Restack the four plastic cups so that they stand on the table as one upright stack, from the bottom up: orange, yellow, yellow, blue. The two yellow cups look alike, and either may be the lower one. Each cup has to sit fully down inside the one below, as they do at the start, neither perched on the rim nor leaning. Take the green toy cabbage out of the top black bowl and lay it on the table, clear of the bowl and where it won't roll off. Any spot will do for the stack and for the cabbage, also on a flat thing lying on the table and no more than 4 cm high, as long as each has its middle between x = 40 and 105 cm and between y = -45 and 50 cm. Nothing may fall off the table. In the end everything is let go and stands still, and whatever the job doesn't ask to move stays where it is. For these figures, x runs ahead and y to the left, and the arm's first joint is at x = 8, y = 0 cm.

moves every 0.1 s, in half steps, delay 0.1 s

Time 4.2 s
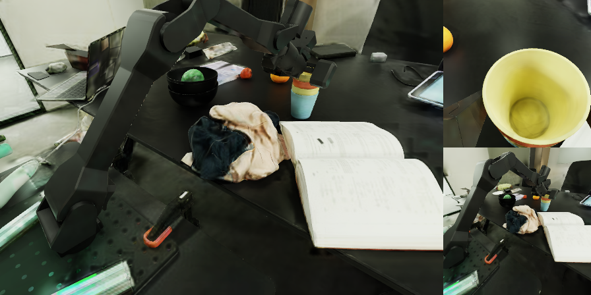C536 R561560422560555558570500428074

R498452501
R498428501
R497420499
R499420498
R499442498
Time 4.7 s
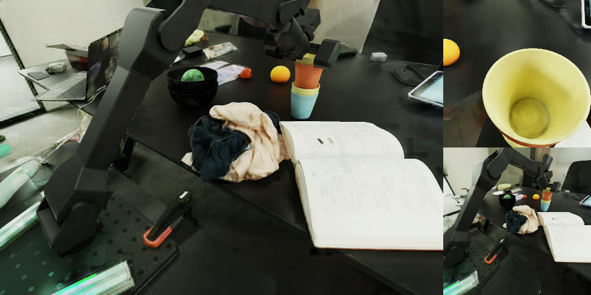C536 R561547422560555558570500428074

R499462498
R498484501
R498496501
R501498502
hold
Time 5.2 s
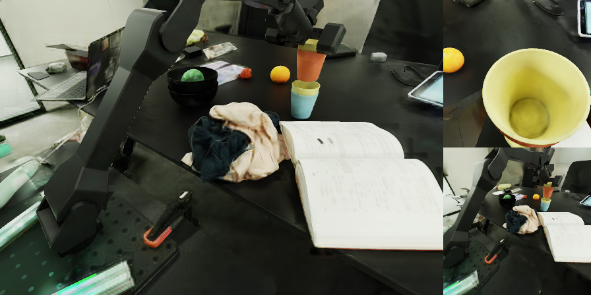C536 R561541422560555558570500428074

R500494500
hold
hold
hold
hold
